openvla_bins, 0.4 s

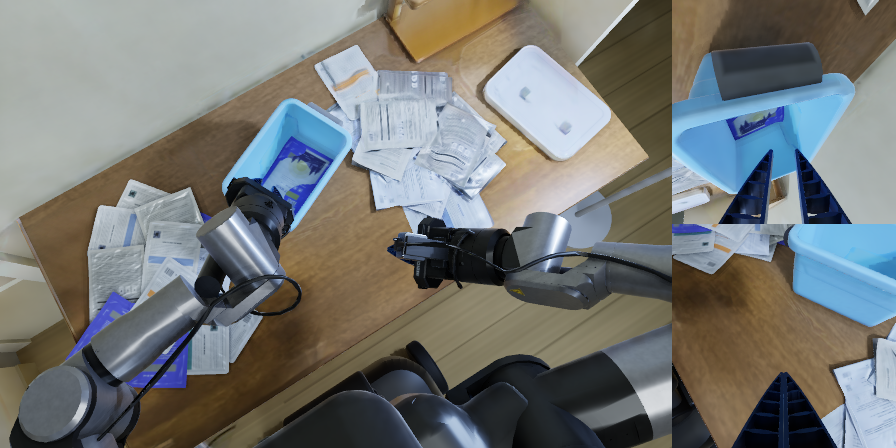R 110 49 893, -66 0 75, 10 -99 9, 0. L -129 -71 886, -3 -39 92, -83 -50 -24, 21. Camera 1009, 0 -21 -98

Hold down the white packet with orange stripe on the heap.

128 128 128 128 128 128 0 114 149 88 121 148 105 56
